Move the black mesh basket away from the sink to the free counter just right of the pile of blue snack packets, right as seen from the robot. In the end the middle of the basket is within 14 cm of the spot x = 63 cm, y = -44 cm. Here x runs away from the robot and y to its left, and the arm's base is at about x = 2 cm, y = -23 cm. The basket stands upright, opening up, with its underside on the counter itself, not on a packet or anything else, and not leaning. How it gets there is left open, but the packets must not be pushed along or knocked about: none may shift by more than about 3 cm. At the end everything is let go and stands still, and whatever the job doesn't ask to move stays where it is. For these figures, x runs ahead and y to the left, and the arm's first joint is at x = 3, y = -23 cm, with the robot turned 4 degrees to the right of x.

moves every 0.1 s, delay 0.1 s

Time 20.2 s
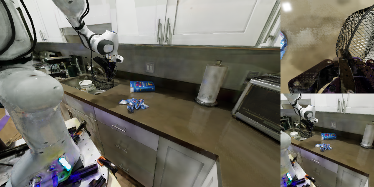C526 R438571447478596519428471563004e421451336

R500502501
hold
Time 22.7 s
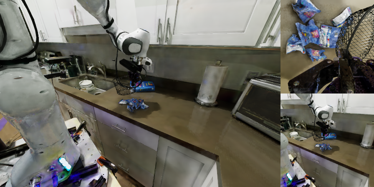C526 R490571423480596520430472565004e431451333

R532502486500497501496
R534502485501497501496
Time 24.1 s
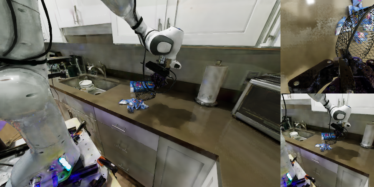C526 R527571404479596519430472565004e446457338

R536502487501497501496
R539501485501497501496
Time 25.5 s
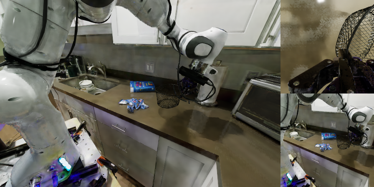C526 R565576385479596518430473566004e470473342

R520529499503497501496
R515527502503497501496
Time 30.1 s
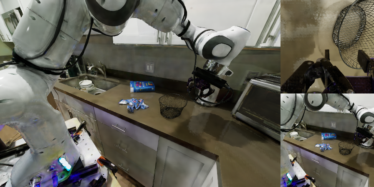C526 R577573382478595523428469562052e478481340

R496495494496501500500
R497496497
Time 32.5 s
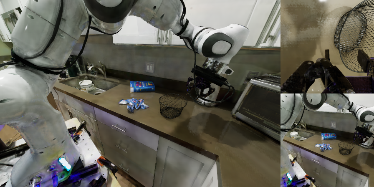C526 R576572380478596519428471564052e477479340

hold
hold
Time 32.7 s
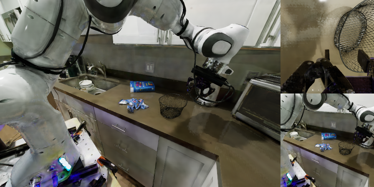C526 R576572380478596519428471564052e477479340

done
